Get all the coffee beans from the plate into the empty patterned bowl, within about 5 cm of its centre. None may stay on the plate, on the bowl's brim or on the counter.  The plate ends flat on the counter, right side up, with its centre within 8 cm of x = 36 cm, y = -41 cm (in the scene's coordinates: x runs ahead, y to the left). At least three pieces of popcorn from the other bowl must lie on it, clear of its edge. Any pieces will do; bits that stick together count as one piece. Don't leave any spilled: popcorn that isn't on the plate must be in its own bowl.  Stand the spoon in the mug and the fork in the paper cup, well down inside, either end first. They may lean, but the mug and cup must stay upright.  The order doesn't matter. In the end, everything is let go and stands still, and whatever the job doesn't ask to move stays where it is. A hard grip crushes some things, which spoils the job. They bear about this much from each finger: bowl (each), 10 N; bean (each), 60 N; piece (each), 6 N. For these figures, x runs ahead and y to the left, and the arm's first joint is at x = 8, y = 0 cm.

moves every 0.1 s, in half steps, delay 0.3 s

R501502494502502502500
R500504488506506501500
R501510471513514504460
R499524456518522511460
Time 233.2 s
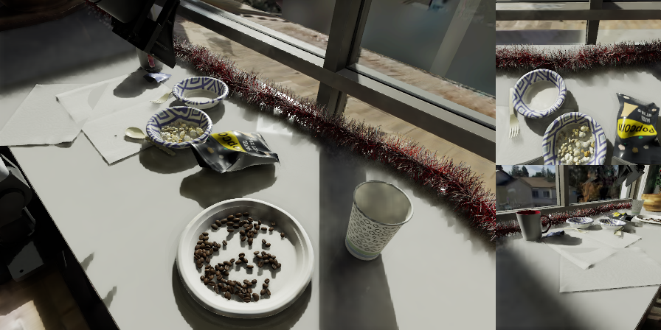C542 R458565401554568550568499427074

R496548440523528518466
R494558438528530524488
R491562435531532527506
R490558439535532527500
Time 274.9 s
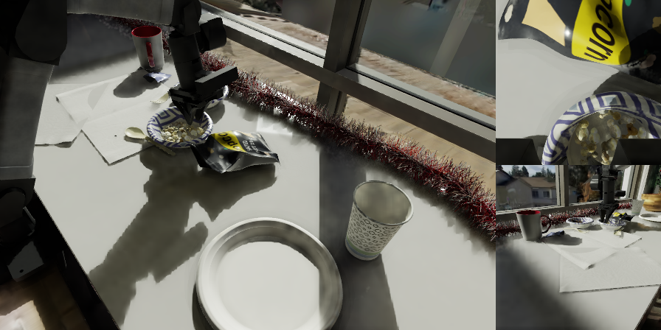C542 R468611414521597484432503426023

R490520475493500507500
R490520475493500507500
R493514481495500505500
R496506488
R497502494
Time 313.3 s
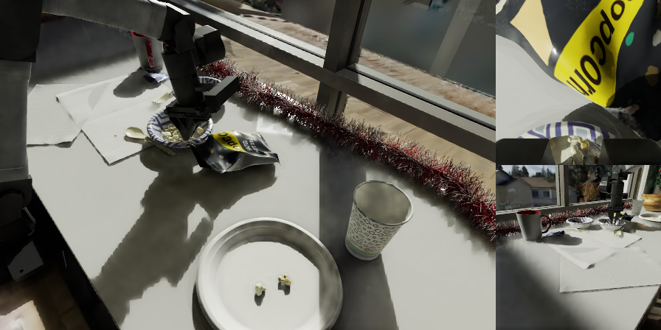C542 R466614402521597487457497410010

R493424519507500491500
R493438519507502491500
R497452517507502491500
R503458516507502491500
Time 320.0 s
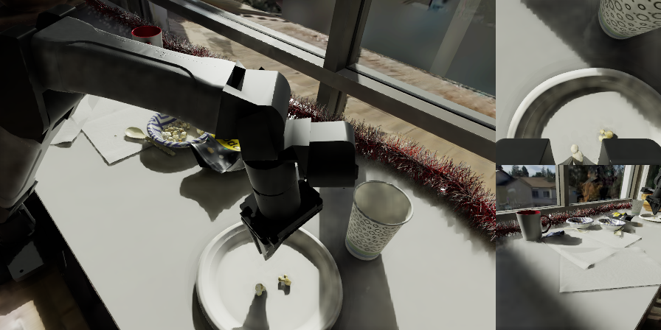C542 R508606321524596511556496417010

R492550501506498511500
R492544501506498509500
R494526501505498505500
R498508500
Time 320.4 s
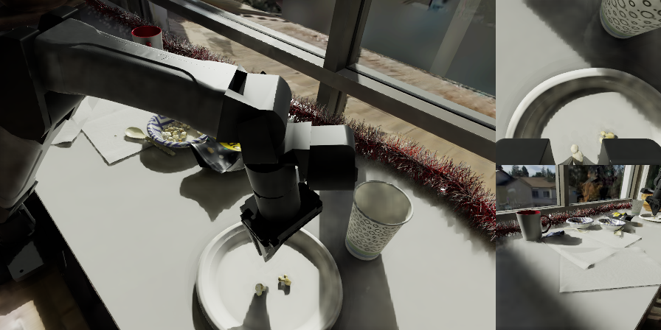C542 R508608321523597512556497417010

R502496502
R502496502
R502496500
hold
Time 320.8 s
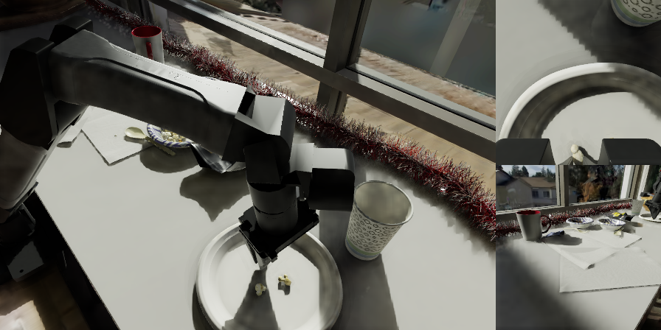C542 R507613321519597514557501418010

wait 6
R502498500500500500519
R502498500500500500519
R502496500500500500510
hold
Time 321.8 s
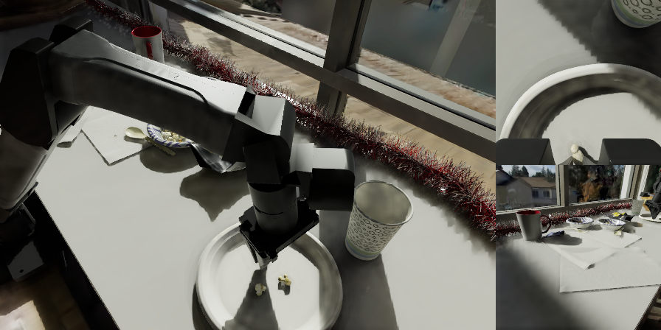C542 R507613321519597515557501418014

hold
hold
hold
R508486499499500496500
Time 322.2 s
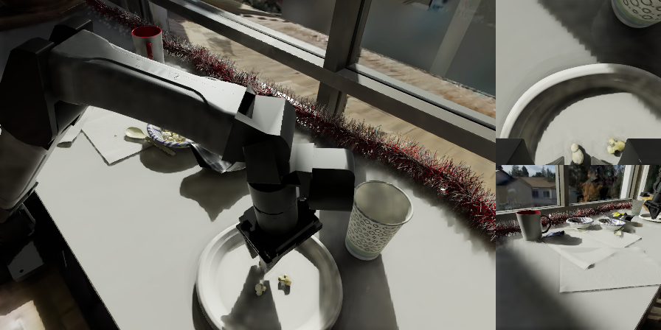C542 R507613321519597515557501418029

R512474498499500494500
R509450503497498492500
R503430508496496490500
R491426522495486493500
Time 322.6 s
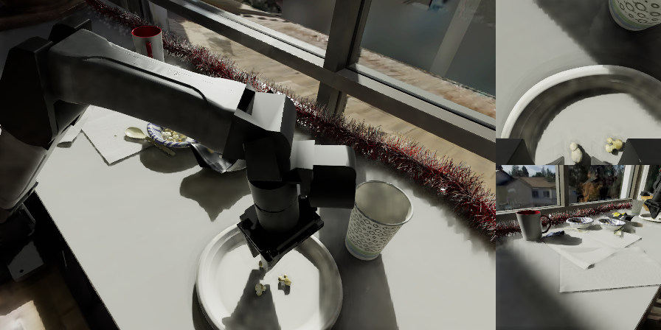C542 R507612321520597514557500418029

R484420537493476493500
R473422555491464493500
R467422568488456490500
R474434551488466490500
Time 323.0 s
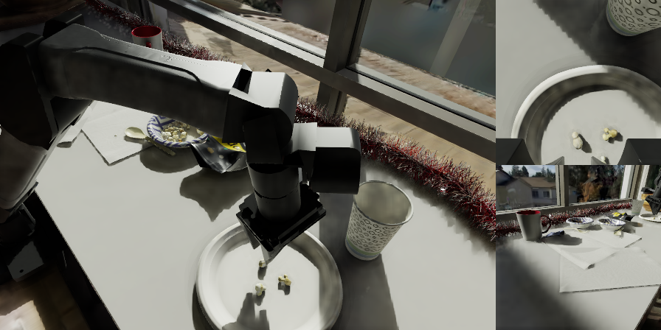C542 R506606322518597515559501419029

R461442549487464494500
R456452552486460498500
R447452557484454501500
R448444567483450497500
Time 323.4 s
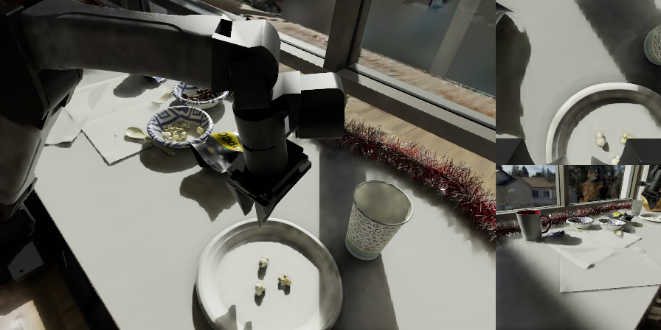C542 R503597332519597516573497432029

R463454545487464494500
R456464540487466494516
R444474544485462496516
R431480550484456499507
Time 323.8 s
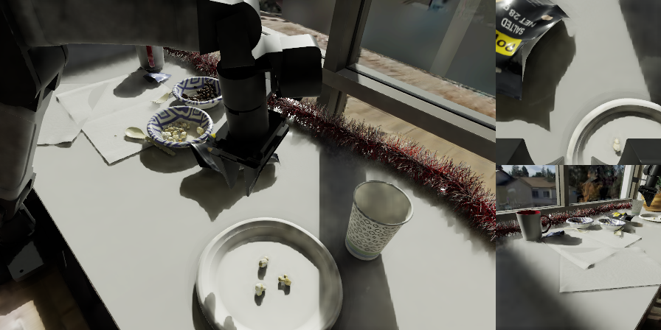C542 R497591343514598515587495451029

R429480560485450494500
R448484539487464494500
R451486534487466494500
R446492539487462494500
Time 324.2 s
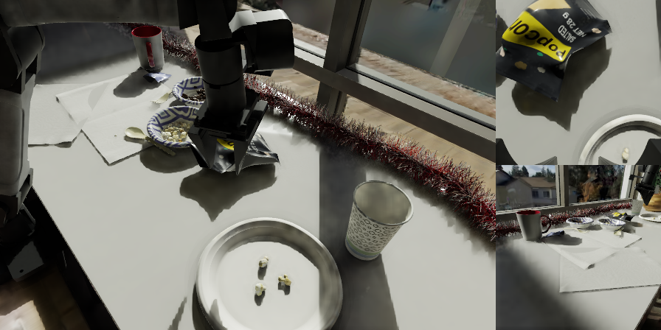C542 R489588351511599513595494469045

R452494528489470496500
R449490537489466494500
R444490542489462492500
R452494530489470494500
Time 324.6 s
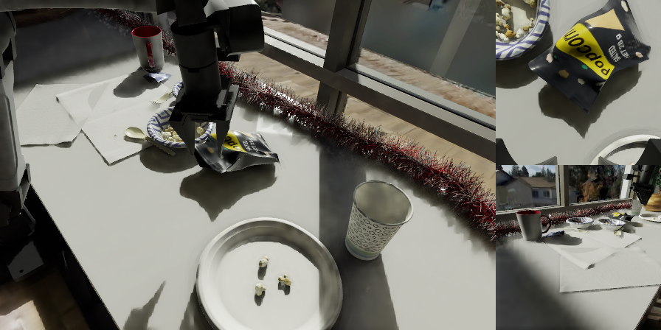C542 R481588359508599511599493489045

R449492537489466494500
R445494537487464494500
R454496526489472494500
R449494533491468493500
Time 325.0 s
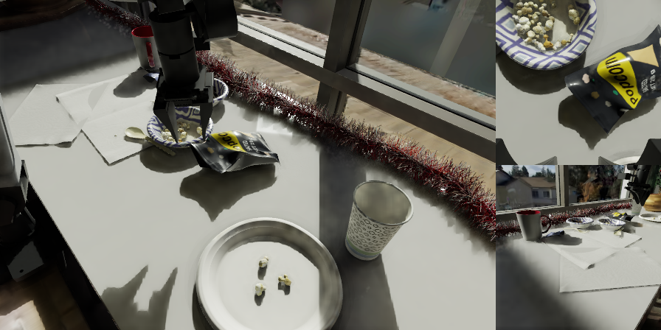C542 R474587367507599509599492508045

R443496536489464494500
R454496526491470493500
R451496532491468495500
R445496533489464494500
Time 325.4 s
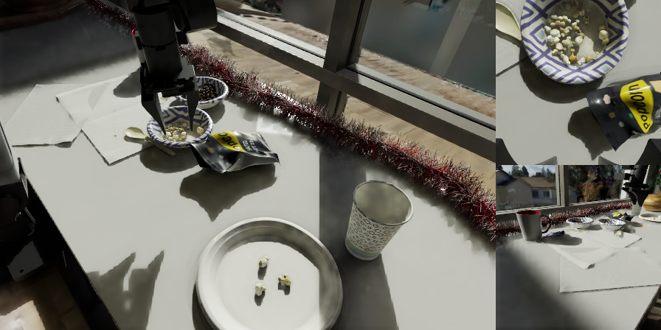C542 R467587374507600506597492525045

R453496524489470496500
R446498527489468496500
R444498529487466496500
R453498522489472496500
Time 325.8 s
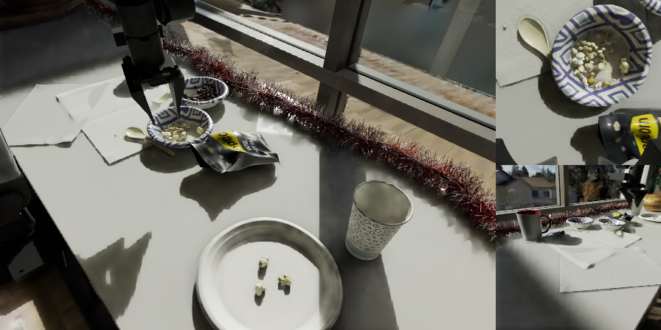C542 R458587384506600504589493546045

R452500528489468496500
R451502534487466496500
R458502527489470496500
R455506534487468496500
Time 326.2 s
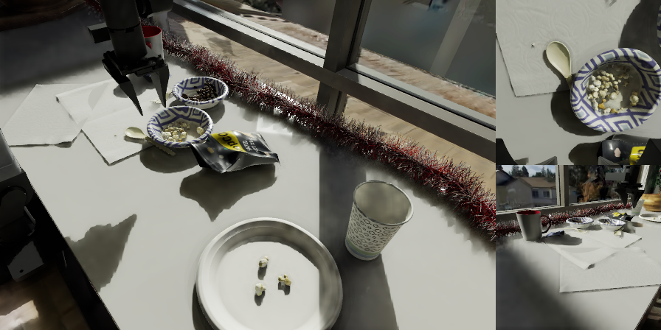C542 R452587390506600501580494559045

R451508536487466496500
R462510529487472496500
R468520526489478498500
R473526519489482498500
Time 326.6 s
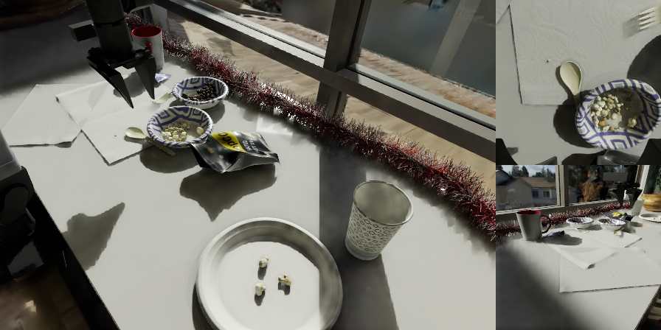C542 R445587397507600499570496571045

R473530519489482498500
R476534516491486497500
R483538507491492497500
R488538500491496497500
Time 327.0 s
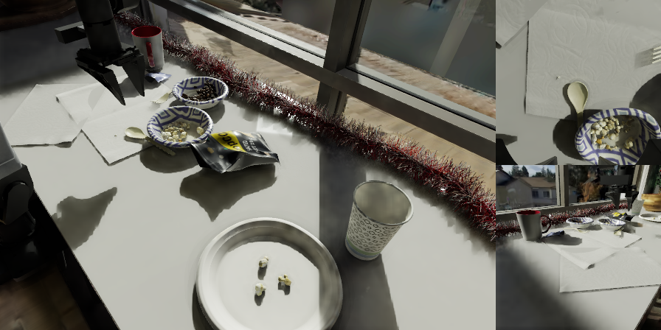C542 R439590402506600496560499580045

R489534496491498497500
R489530496493498497500
R491526493493500497500
R491526493493500497500
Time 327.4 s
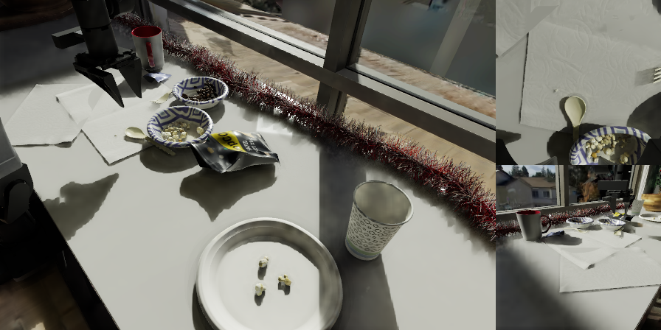C542 R436594406506600496556500583045

R491528493493500497500
R491528493493502497500
R492524491493502497500
R492518489493502497500
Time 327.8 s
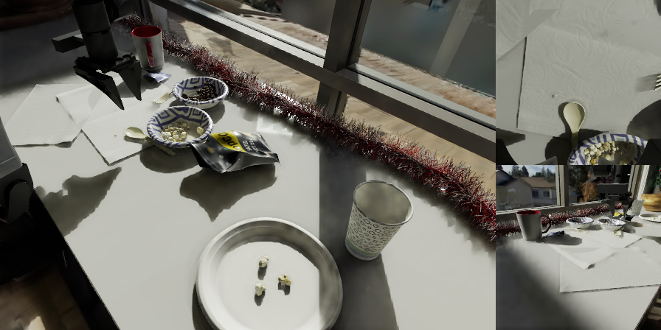C542 R435595406507600496555500583045

R494516489493502497500
R494514489493502497500
R496514488493502497500
R496514488493502497500
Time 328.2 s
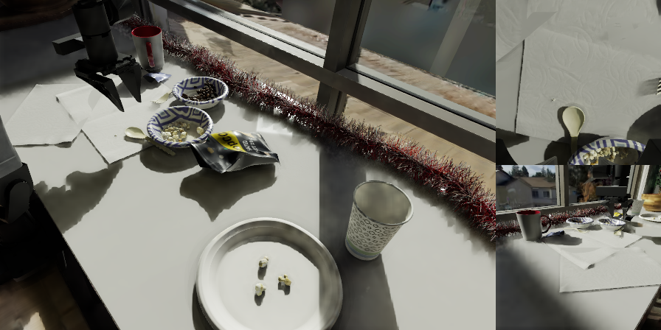C542 R435597407507600496555500583045

R496512490495500497500
R499506494
hold
hold
hold
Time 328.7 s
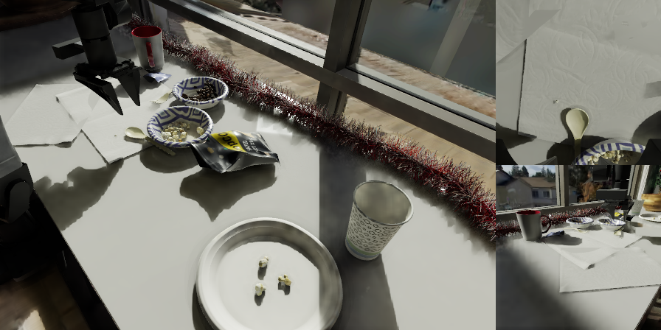C542 R434599406508599493555502583045

hold
R498504500497500496500
R500508500495500493500
R502520498489500484500
R504532497484500474500
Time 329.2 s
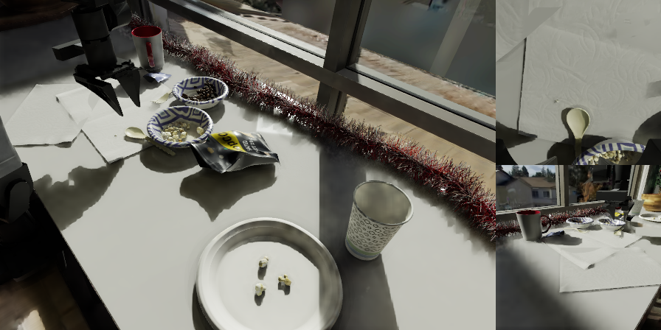C542 R434599405508599492556502583045

R505544493477500469500
R509542490477502469500
R511528492484504476500
R511520494491504483500
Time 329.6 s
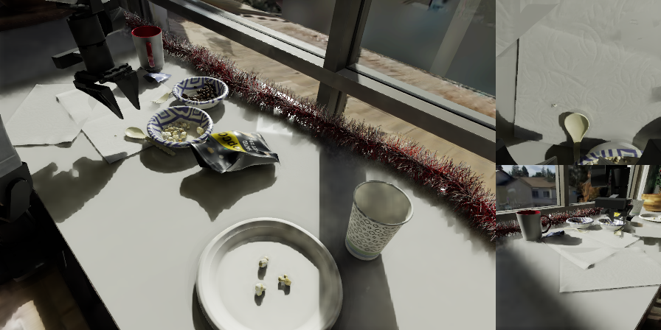C542 R433602406517598488554501584045

R510518496496502487500
R506522497494502491500
R503520495493500495500
R502520498
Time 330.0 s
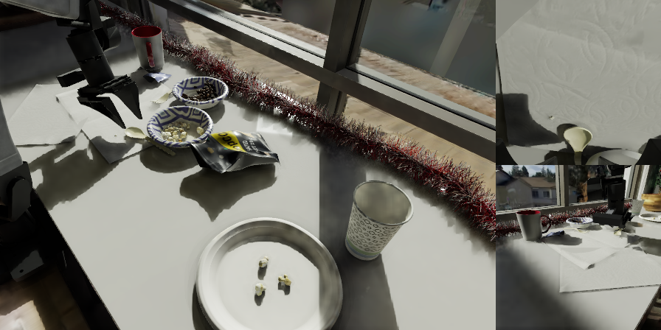C542 R434608405528594481555501584045

R502518498
R500520498
R500516498
R500514498
